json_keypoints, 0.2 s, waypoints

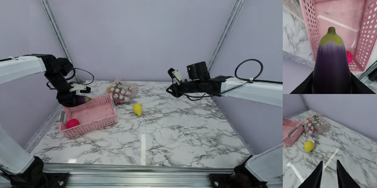R 391 -167 202, 63 50 -60, 62 -78 0, 30. L 336 375 154, 12 -2 -99, -93 -35 -11, 63. Camera -90 2 574, 76 -1 -65, 0 -100 2
{"right": {"points": [315.6, -227.7, 273.7, 375.0, -147.7, 202.1, 406.4, -187.1, 202.0]}, "left": {"points": [321.4, 376.8, 273.4, 297.5, 360.3, 149.8, 374.5, 389.0, 158.8]}}

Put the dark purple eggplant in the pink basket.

{"right": {"points": [315.9, -227.2, 274.2, 375.0, -147.8, 202.0, 406.4, -186.9, 202.1]}, "left": {"points": [327.6, 386.1, 217.5, 305.7, 371.3, 94.2, 377.9, 398.8, 102.5]}}
